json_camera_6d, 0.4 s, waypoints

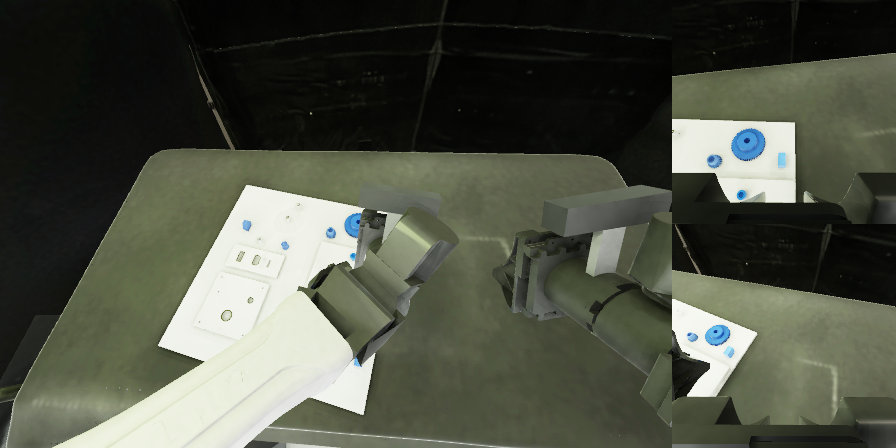R 243 70 391, -8 -34 94, 99 -16 3, 30. L 86 50 479, 23 -37 90, 97 17 -17, 39. Camera 543, -5 -51 -86
{"right": {"position": [0.243, 0.070, 0.391], "rotation": [-0.143, -0.925, -0.351, 0.987, -0.162, 0.025], "gripper": 0.030}, "left": {"position": [0.086, 0.050, 0.479], "rotation": [0.094, -0.913, -0.398, 0.969, 0.175, -0.173], "gripper": 0.039}}

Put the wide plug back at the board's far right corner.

{"right": {"position": [0.243, 0.070, 0.391], "rotation": [-0.141, -0.926, -0.349, 0.987, -0.160, 0.026], "gripper": 0.030}, "left": {"position": [0.078, 0.054, 0.461], "rotation": [0.095, -0.913, -0.396, 0.970, 0.174, -0.169], "gripper": 0.040}}
